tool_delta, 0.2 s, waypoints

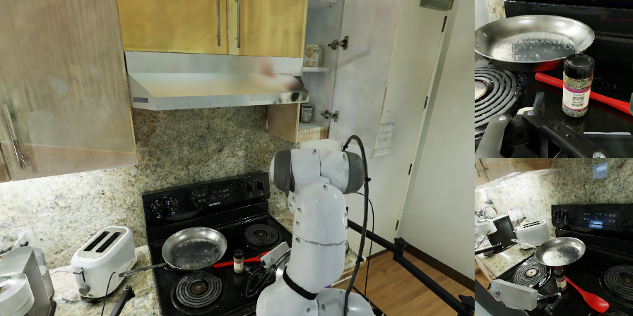R 61 747 853, -65 29 70, 73 0 68, 88. Camera 903, 0 31 95, 100 0 0

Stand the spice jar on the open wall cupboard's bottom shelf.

R493502516500504500491
